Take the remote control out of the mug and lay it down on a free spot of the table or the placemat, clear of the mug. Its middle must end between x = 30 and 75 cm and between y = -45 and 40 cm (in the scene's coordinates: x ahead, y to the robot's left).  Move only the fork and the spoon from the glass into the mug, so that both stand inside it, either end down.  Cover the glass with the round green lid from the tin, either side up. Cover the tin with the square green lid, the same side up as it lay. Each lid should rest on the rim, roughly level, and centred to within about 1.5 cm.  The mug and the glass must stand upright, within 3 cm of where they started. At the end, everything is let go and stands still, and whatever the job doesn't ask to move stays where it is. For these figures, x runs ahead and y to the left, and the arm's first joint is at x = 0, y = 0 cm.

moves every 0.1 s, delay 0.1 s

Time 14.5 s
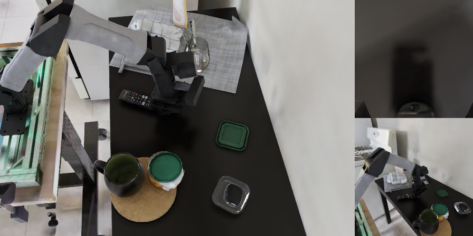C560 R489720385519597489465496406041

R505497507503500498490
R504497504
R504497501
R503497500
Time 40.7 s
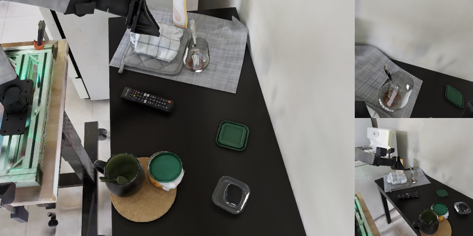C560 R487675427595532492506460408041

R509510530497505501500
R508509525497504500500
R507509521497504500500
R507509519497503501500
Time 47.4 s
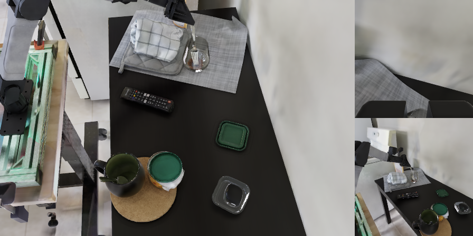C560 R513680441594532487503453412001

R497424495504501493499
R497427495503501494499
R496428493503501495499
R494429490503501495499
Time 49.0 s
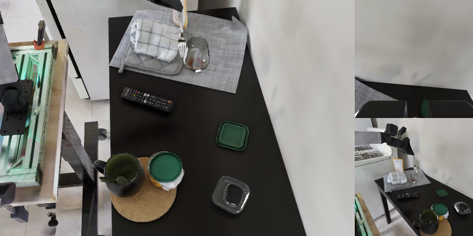C560 R503643411592535481495464407001

R479496467507502502499
R477499460507503503499
R481499468506503502499
R480498469507503502499
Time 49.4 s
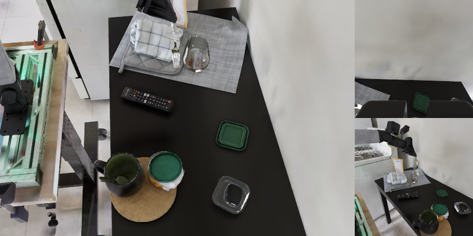C560 R499642399590538479491468406001

R479500468507502503499
R477501461507503503499
R480499470506503502499
R480499472506502502499
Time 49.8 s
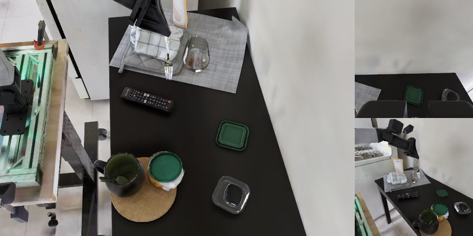C560 R495641387588542477487473405001

R479501471507501502499
R478503462507502503499
R480502471506502502499
R481502474506501502499
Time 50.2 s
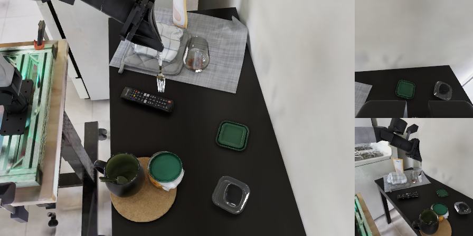C560 R491641375586545475484477404001

R480504473506501503499
R478505465506502503499
R481503473505501502499
R481502475505500502499
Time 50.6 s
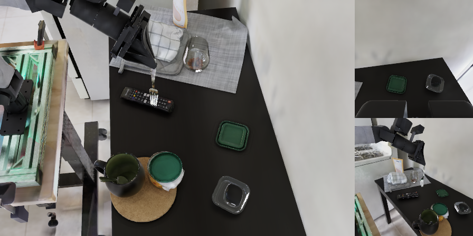C560 R487642363583548473480482404001

R481503474505499502499
R480502466504501502499
R483499475503500501499
R485499477503499501499
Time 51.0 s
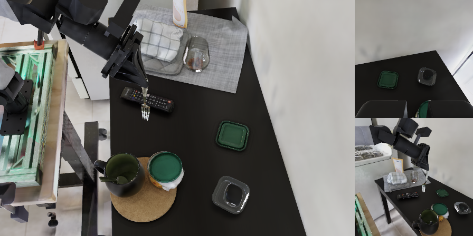C560 R483644351581552473476487404001

R486498474503499501499
R485498465503500501499
R490496473502500501499
R492500474503499502499
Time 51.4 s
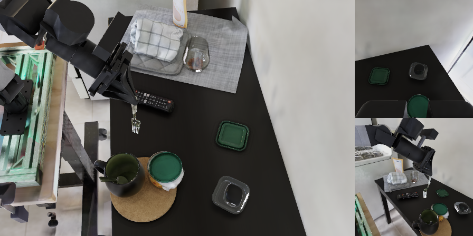C560 R478645340579555472473491404001

R492502472504499502499
R490502466504500502499
R491501473
R494500480502499501499
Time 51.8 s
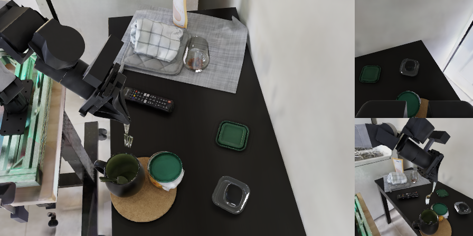C560 R475646329577558473470494405001

R495499485
R495499485501499500499
R495500487501499501499
R496500489
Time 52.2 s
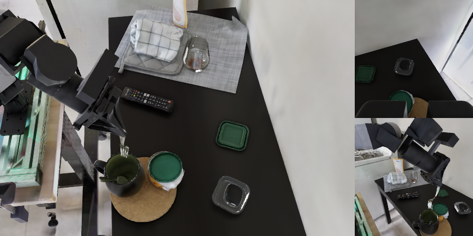C560 R473646323576559474470496405001

R497499492501499501499
R496499492
R496499492
R496499492501500501499
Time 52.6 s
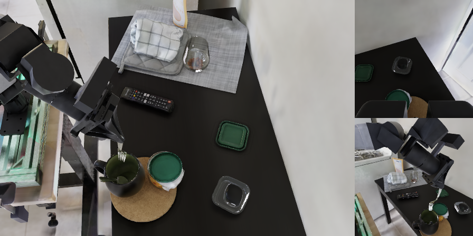C560 R472646320576560474470497405001

R496500493
R498500495
R498499497
R498499499
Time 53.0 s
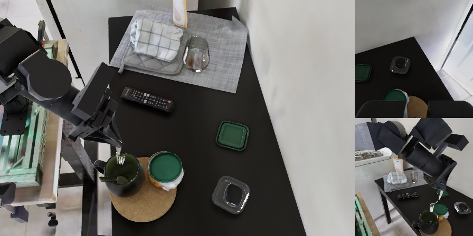C560 R472647318575561475470498405001

R498499500
R497499500
R497500499
R498499499
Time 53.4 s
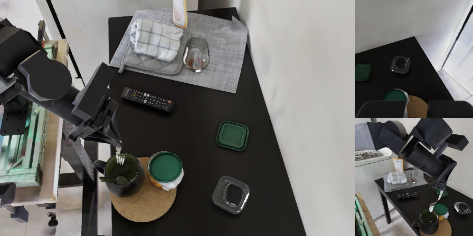C560 R472647318575561475470498405001

hold
hold
hold
hold
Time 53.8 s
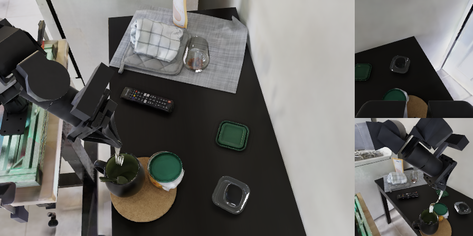C560 R471646318575561475470498405001

hold
R500509500
R500519500
R499532500
R495542503
R494540505
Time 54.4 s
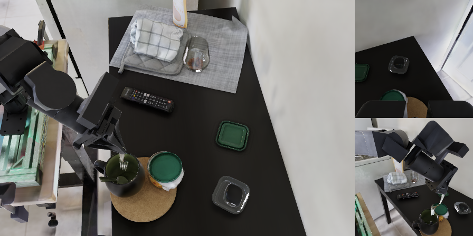C560 R473653316575561475470498405001

R493535505
R493532506
R493529506
R493522506
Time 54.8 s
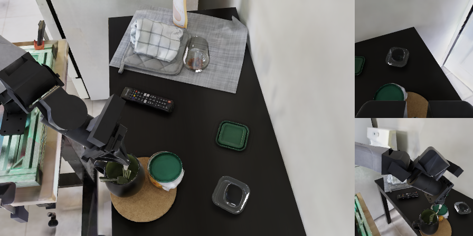C560 R473667316575561475470498405001

R493517506
R494513505
R494510505
R493509505
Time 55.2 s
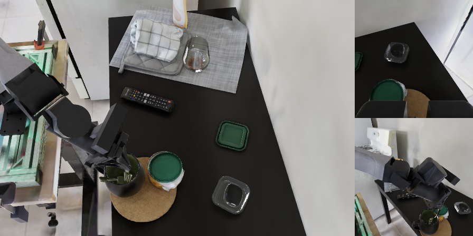C560 R473673316575562475470498405001

R494509505
R494509505
R494507505
R494507504
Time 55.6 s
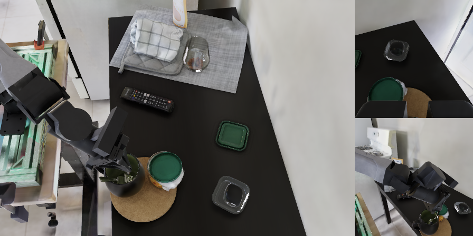C560 R473676316575561475470498405001

R494508504
R494510505
R493510505
R494506505
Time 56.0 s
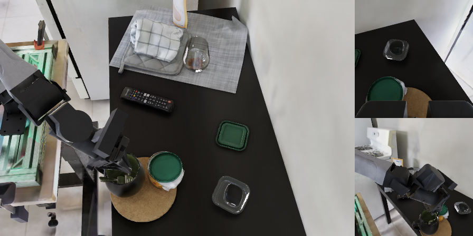C560 R473678316575561475470498405001

R494504504
R494503504
R494503504
R495503504
R495501504
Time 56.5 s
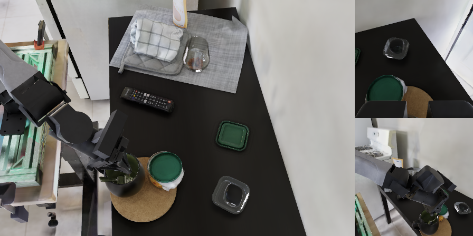C560 R472679317575561475470498405001

R497499502
R498499501
hold
hold
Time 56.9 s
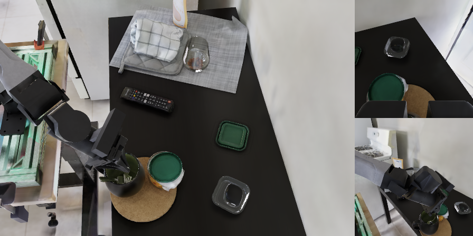C560 R472679318575561475470498405001

hold
hold
hold
R500499500500501500526
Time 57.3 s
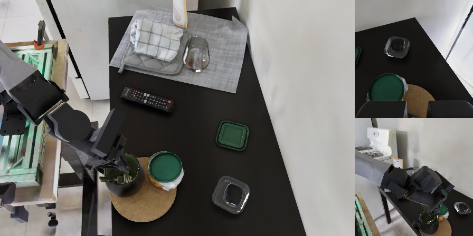C560 R471679318575561475470498405001

R500500500500501500526
R500500500500501500520
hold
hold
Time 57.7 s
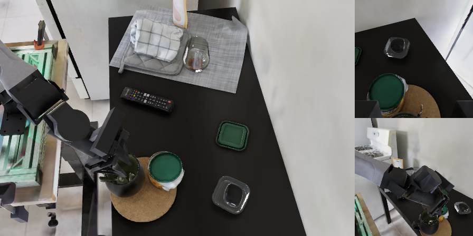C560 R471679318575561475470498405028

hold
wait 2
R499488501498500497500
R497476503496500495500
R497462505494500492500
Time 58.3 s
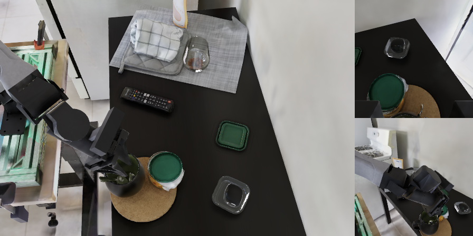C560 R471678318576560475470497405027

R498453506492500490500
R507471517494502492500
R516493527496505494500
R520512532500506498500
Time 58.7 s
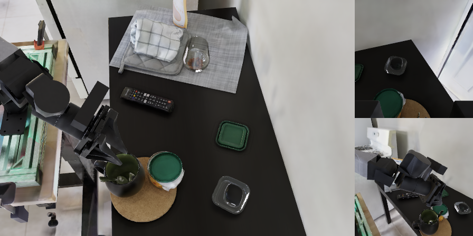C560 R472663320582547468469491406027

R520525530502507500500
R520525523501509499500
R521525521500510499500
R522533518501510501500
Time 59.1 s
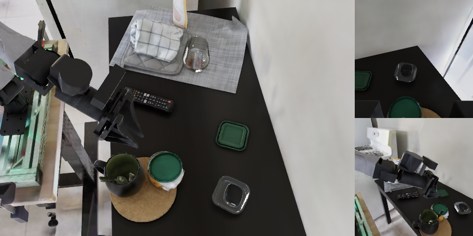C560 R480667331584542464465490407027

R523542514502510502500
R519547510503509504500
R518550509502508504500
R521548509501507503500
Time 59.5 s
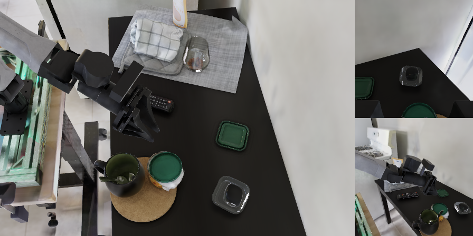C560 R488674337582538458459490409027

R517542507501506503500
R513543505502505505500
R511540502502504504500
R511539500501503503500
